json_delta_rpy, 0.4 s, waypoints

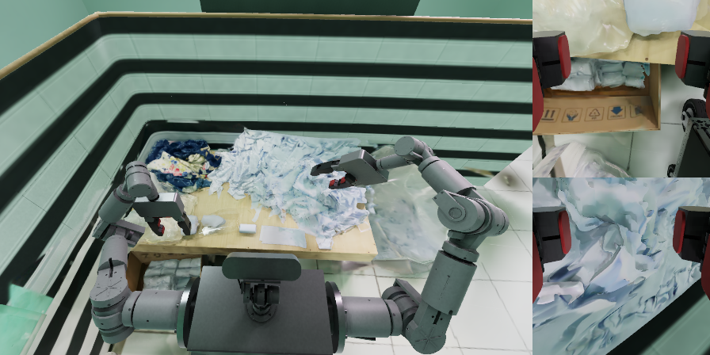R 608 -275 586, 38 52 -77, 15 78 60, 106. L 380 437 434, -1 1 -100, 2 -100 -1, 106. Camera -113 -12 1471, 63 1 -78, 3 -100 1

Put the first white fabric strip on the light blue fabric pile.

{"right": {"position": {"x": -132.2, "y": 128.6, "z": -77.5}, "rotation": {"roll": -25.9, "pitch": 6.0, "yaw": 51.8}}, "left": {"position": {"x": -1.3, "y": -1.8, "z": -1.0}, "rotation": {"roll": 0.0, "pitch": 0.1, "yaw": -0.1}}}
